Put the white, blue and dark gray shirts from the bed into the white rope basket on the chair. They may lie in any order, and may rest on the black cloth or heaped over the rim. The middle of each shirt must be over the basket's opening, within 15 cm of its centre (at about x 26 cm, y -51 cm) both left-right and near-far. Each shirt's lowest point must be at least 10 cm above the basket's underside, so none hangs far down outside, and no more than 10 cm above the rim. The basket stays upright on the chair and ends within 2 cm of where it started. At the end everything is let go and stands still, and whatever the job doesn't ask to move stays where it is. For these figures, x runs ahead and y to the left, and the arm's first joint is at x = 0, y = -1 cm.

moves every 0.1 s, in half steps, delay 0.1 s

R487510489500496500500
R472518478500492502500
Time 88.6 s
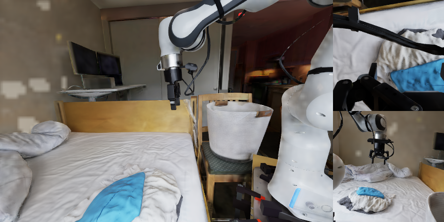C514 R508536396507600496473498404090e610443348

R447536456500488502500
R423552439500484504500
R396572415500482504500
R376586399500482504500
R364592390498484504500
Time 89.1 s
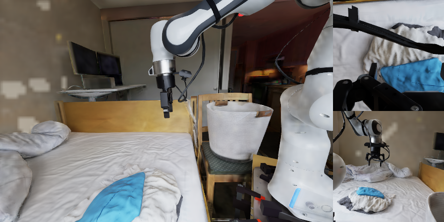C514 R498544387505600498482499402090e603443350

R354594388498484502500
R350592391498484502500
R346592395498484502500
R344594399500482504500
R344594401502482504500
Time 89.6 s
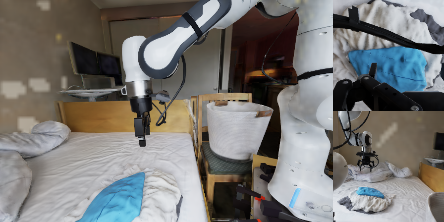C514 R475561364503600498496498400090e582447354

R342596401504482504500
R342596399504482502500
R353588408504484502500
R364580418502486504500
R387562440502488504500
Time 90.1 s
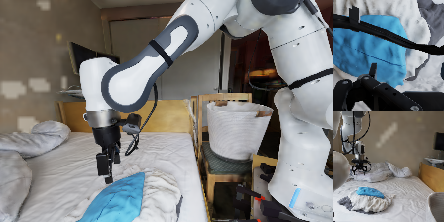C514 R451578344502600499509498400090e558459355

R407546457502488504500
R434526479504494504500
R457510493
R476500502
R486494505
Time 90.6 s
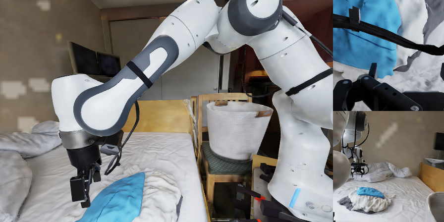C514 R439586336500600498515498401090e546469354

R490494507
R494496504
hold
hold
hold
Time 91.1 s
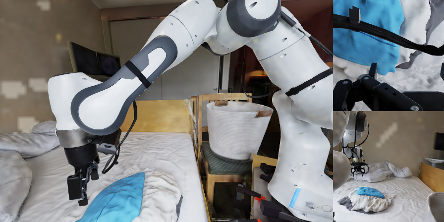C514 R437585337499600500515500401090e546470354

hold
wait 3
R502524502
R502550502
R500590504498498500500
R496622506
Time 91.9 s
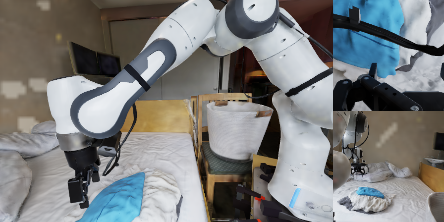C514 R438588337501600500515500401090e544472354

R492642507
R493650509
R490626505
R486600503
R482566501500498506500
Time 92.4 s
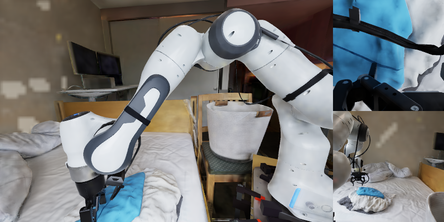C514 R440613338503600499516499401090e537482355

R482542501500498506500
R482526501500500506500
R484520503500500506500
R486514505501500508460
R486512505501500508460
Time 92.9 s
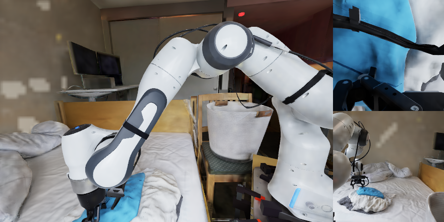C514 R439620337503600499516499401088e534488355

R488510505500500506460
R492510501500500506460
R496512496500500504460
R499514492498500504460
R501514490498500502460
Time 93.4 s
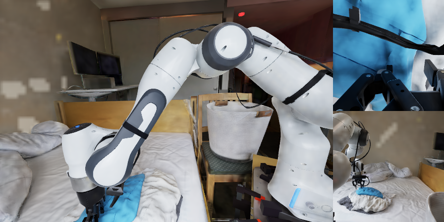C514 R437620339501600500516500401045e534488355

R505516490498500502460
R506516498498500502469
R504516506498500500479
R507514514498500500488
R505512514498500500491
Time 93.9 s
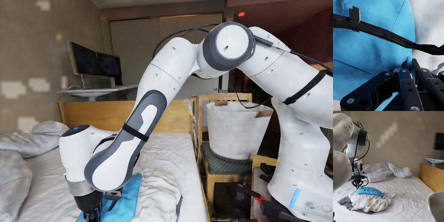C514 R437620336500600500517500401010e533488354

R507510514498500500491
R507508514500500500491
R507508512
R507508512
R507506512
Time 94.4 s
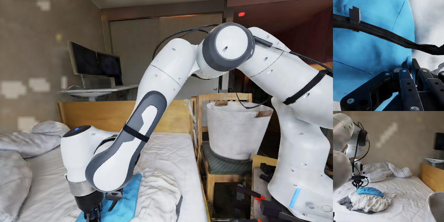C514 R437621336500600500516500401010e534488354

R507506512
R507496512
R507486512
R507456512
R507426512
R507388512
R513356509
R518334505
R526324498498498494491
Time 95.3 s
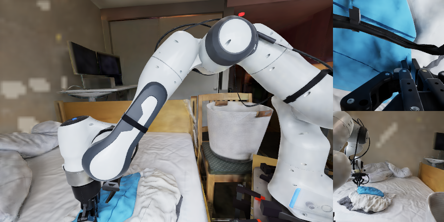C514 R434611339498600501516501401009e536484354

R530342494496498494491
R533366492496496494491
R533410492494496494491
R533442492494496494491
R531464492494496494491
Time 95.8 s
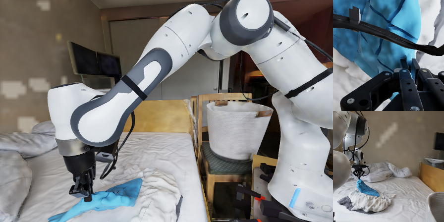C514 R434591339498600502514502401009e542474354

R529470492496496494491
R527470490496494494491
R523468490496494494491
R522468492496496496491
R516472497
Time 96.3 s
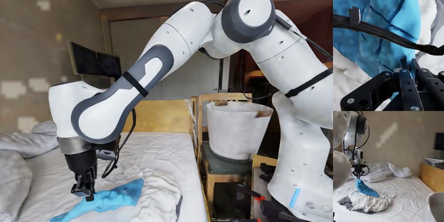C514 R436589338499600500516500401009e543473354

R510484499
R506494500
hold
R498508498
R494506500
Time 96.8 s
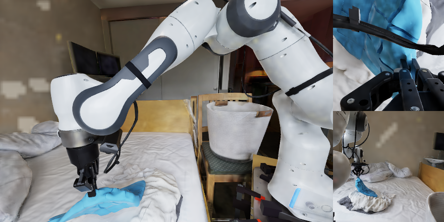C514 R438586338500600500517499401009e546470354

R492506501
R492504501
R492504501
R492504501
R492504499
R492504499
R498486504
R505468512500504502491
R515442519500506502491
R528418526500508500491
R549382535500510500491
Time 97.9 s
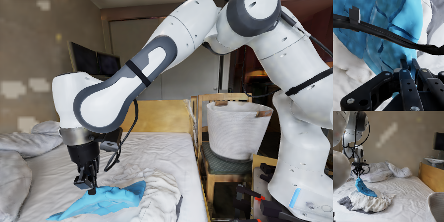C514 R438583340500600499515499401009e547468355

R569358541502510498491
R588336550502512498491
R602324557502512498491
R611322562502514498491
R617324568502514498491
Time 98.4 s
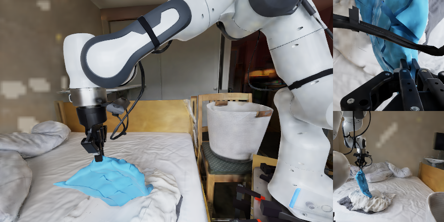C514 R444558348499600498507498400009e560458355

R622334573502516500491
R622342579502518500491
R625354587502522500491
R627360595502528500491
R632372601502532500491
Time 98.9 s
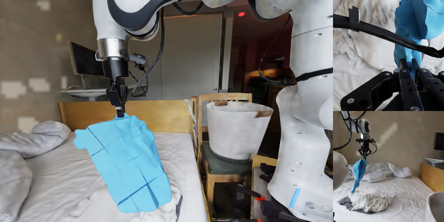C514 R462528362499600499495499400009e582447354

R634380605502536500491
R636390608502544500491
R636398610500550500491
R638408612500554500491
R637416614500556500491
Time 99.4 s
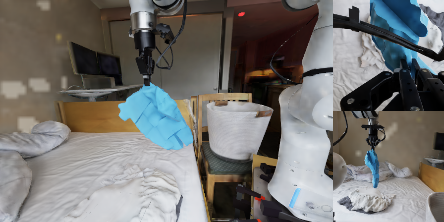C514 R483505384500600500472500404009e599443351

R637424616500558500491
R637428618500560500491
R637430620500560500491
R635430625502560500491
R635428627502558498491
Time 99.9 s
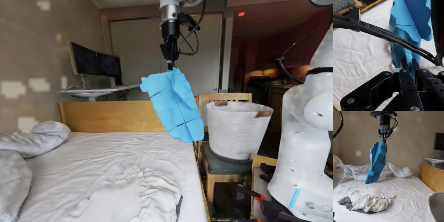C514 R507492407498600498442498419009e610443348

R636428631504558496491
R638430632504558496491
R638434632504560494491
R642438630504556494491
R644442628503552492491
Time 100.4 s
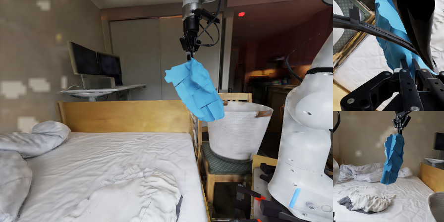C514 R532480431496600498418496442009e614443349

R648450628503546492491
R650456628503542492491
R655464625503536492491
R661470621501528490491
R669476616501520490491
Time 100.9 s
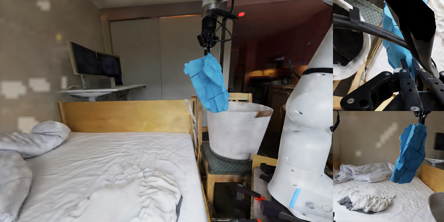C514 R560473453495600499406495465009e613443353

R671480614501516490491
R674484612501514490491
R674486608499514490491
R672498604499514490491
R664508602497514492491
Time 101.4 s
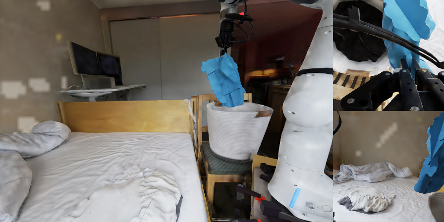C514 R592471472496600501403496475009e611444361

R645536592498512494491
R630556585498510494491
R608584576500508494491
R591602570502506494491
R564634554502504496491
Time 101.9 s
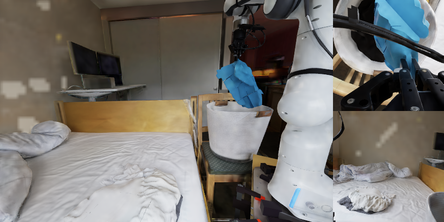C514 R618481486498600499402498481009e608446372

R543660535
R511678515
R490686499
R465684482
R446678472
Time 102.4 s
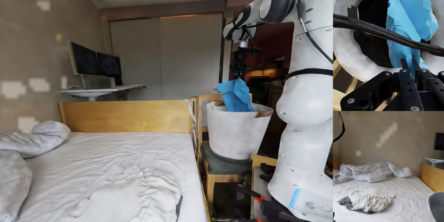C514 R624512493499600498402499483009e607447375

R425670461
R414672454
R412656452
R414636454504504498491
R427608459506504498491
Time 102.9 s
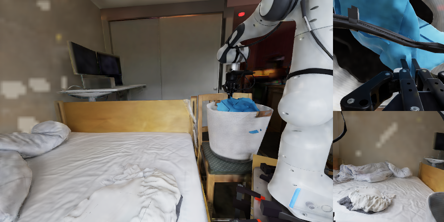C514 R610544489498600498402498481009e606446374

R439590464506504498491
R456570469
R466558472
R483536481502504498540
R493524484500504498540
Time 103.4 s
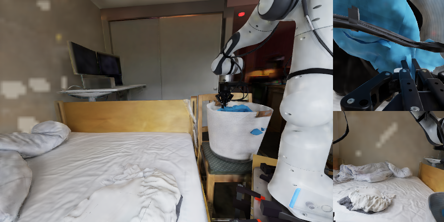C514 R599558485498600500402498481010e604446374

R499518486500504498540
R501516488500506498540
R501514488500506498540
R503514488500506498540
R505512490500504498540
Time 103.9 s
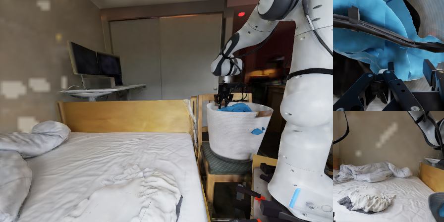C514 R598560484498600500402498481050e604446374

R507508491500502498535
R508504493500502498526
R510500495500500498517
R508498497500500498509
R508496499
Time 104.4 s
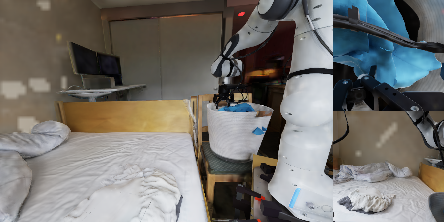C514 R597561483498600500401498483089e604446374

R508496499
R506496500
R504496500
hold
hold
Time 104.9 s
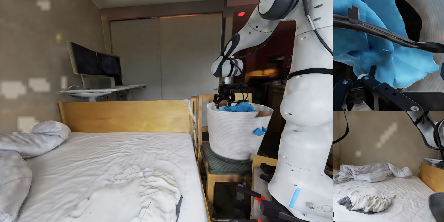C514 R598561483499600500401499483089e604446373

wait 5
R498480500
R498460500
R498422498
R498388498
R477348494498492500500
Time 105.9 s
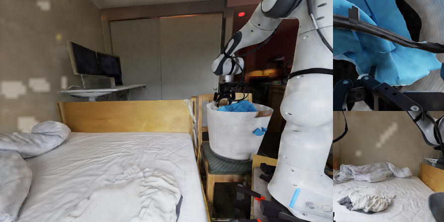C514 R599558483499600500402500483089e605446372

R457320489500482500500
R402342469502472502500
R356376450502464502500
R323430435500458500500
R308468426500454500500
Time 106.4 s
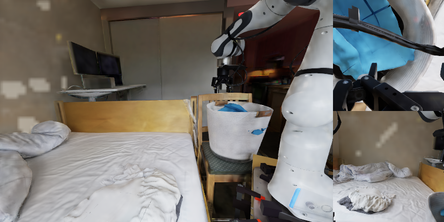C514 R589531477499600500405499470089e611444361

R308504424500452498500
R312526421500450500500
R316542425500446500500
R317552431502444502500
R319564437502440504500
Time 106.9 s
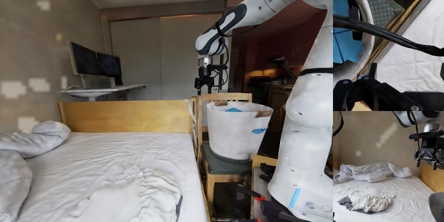C514 R556533462501600498417500444089e609443358

R317576443502438504500
R318588447500438506500
R314596447498438506500
R312600447496438506500
R312602447496438506500
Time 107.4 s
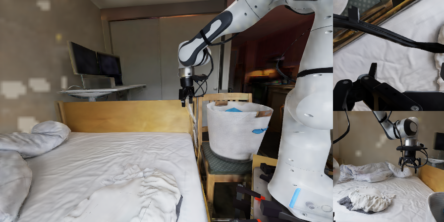C514 R527547449503600501442502418089e600444362

R310602450494440506500
R306600452494442506500
R302600452494444506500
R298602452494446506500
R312594455494450506500
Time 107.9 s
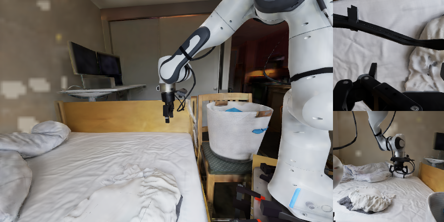C514 R499566437503600502474502403089e582449368

R327588460494452506500
R355570470494456506500
R376556477494460506500
R409534487494470506500
R431518493494480506500
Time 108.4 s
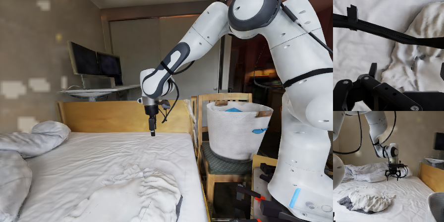C514 R478579430503600502500502400089e566457374

R450508496494488506500
R458502495494492506500
R461502493494494506500
R463504491494494506500
R467506490494496506500
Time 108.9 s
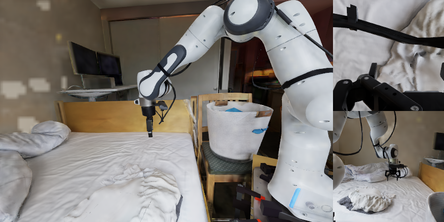C514 R474580431502600502505501400089e563460375

R477508492496498504500
R486506495
R494502498
hold
hold
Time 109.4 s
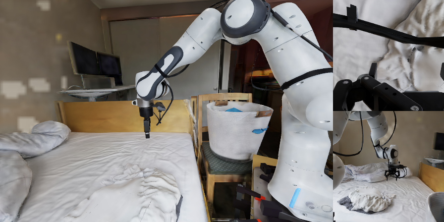C514 R470581429500600499507499400089e561461376

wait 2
R504498500
R504498500
R504498500
R504498498
R504498498
R506524500
R506548500
R508588499
R506618500
R506640502500498498500
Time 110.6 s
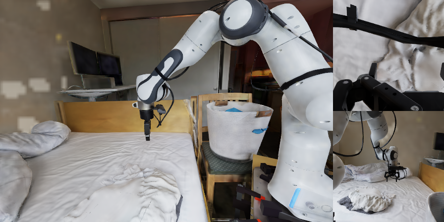C514 R470587429500600500507500400089e560463376

R504648502
R502646504
R500642506
R498640506
R495638508
